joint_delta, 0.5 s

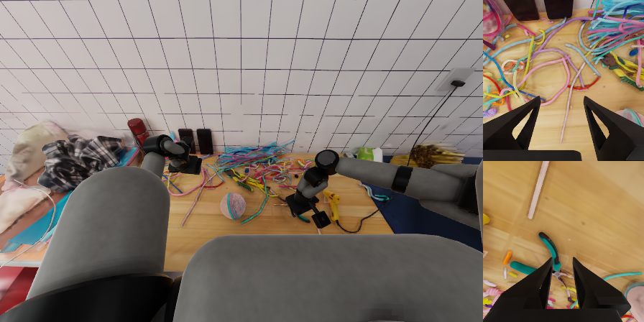R joints -35 52 -59 -108 -72 -65 -54, 343 -158 52, -9 -3 -100, -41 91 1, 34. L joints 0 30 10 -122 51 89 20, 501 281 133, 41 -3 -91, -9 -100 -1, 74. Torso joints 665. Base. Camera 63 60 631, 70 0 -71, 0 -100 -1

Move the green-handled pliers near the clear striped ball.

R500487520528480475524501 L500500500500500500500501 B500500500
